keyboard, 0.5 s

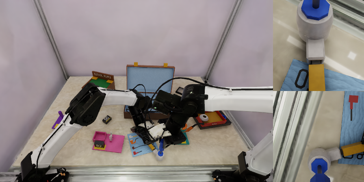R 113 505 272, -25 96 -12, -36 2 93, 21. L 62 615 343, 39 64 -67, -84 -5 -54, 13. Camera 638, 1 65 76, 100 -1 0

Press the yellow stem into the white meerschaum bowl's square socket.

R> x21 L> d4 r1 s5 x13
